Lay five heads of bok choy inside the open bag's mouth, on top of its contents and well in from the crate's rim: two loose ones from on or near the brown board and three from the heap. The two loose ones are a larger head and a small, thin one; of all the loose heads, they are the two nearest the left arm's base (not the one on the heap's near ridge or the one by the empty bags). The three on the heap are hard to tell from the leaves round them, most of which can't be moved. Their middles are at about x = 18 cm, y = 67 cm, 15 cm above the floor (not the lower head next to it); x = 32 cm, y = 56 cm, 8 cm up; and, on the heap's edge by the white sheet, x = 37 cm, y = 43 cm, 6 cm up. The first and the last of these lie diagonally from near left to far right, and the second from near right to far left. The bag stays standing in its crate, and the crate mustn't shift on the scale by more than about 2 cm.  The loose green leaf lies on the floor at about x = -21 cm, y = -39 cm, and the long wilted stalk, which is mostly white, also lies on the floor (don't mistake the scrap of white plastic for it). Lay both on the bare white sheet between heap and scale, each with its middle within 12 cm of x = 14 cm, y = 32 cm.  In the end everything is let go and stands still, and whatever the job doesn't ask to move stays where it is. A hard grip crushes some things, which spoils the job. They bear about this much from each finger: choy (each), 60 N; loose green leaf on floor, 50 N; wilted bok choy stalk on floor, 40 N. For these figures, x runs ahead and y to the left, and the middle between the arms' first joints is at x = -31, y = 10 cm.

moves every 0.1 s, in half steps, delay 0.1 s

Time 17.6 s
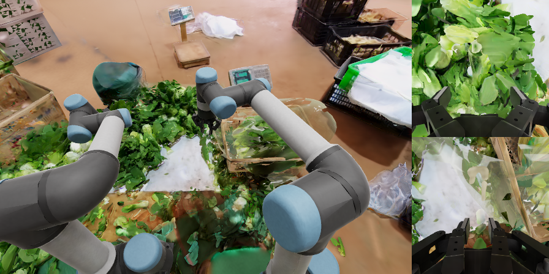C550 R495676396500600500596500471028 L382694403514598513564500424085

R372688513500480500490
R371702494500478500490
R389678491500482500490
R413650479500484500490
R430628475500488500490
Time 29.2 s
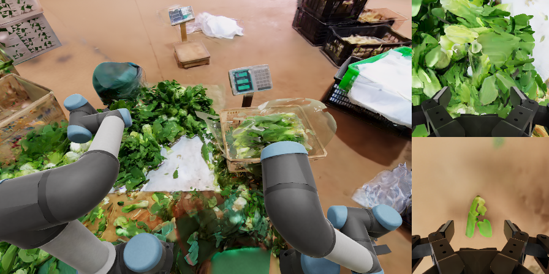C550 R647739290501600491401500489072 L382694403514598513564500424085

R499528498
R501522498
R499520498
R501516498
R498512499
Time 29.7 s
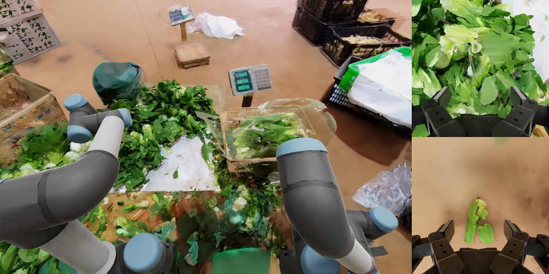C550 R647744289501600491401500489072 L382694403514598513564500424085

R500506500500500500460
R498504499500500500460
R500502500500500500460
R498502499500500500460
R500500500500500500460
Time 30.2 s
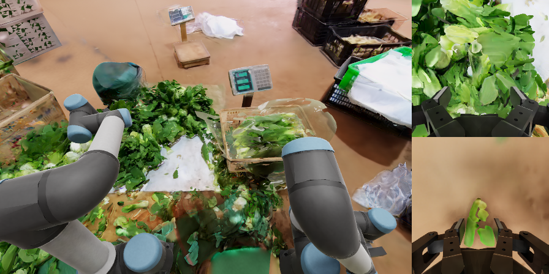C550 R647745289501600491401500489040 L382694403514598513564500424085

R500500500500500500462
R499500502500500500462
R500500500500500500462
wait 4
R500488500
R500476500
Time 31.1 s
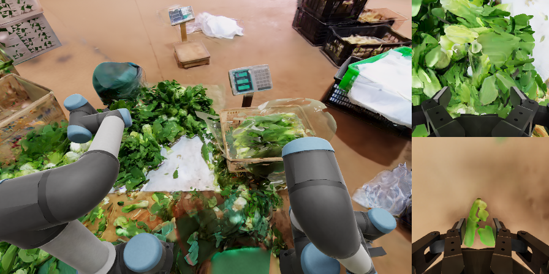C550 R646745289501600491401500489038 L382694403514598513564500424085

R502466501
R502466501
R502464501
R502464501
R504468499
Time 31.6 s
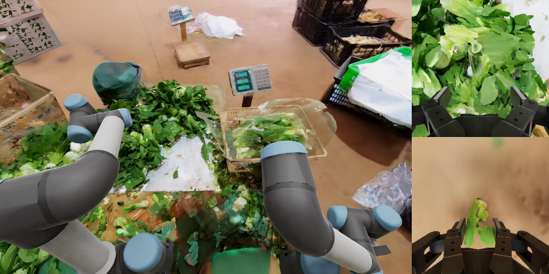C550 R646738289501600491401500489038 L382694403514598513564500424085

R504482499
R502492499
hold
hold
hold
